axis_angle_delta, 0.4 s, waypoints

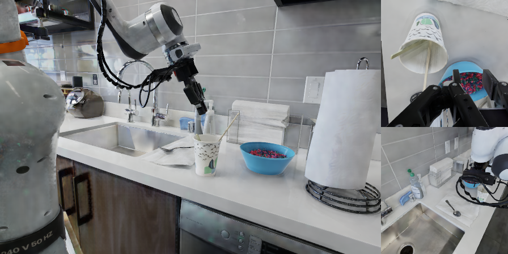R 496 111 190, 28 -33 -90, 81 59 3, 34. Camera 6 -419 294, 62 75 -22, 77 -63 3

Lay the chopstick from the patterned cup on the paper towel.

position: -1.4 -6.7 0.8; rotation: -0.56 -0.20 -0.81 14.5; gripper: 3.4
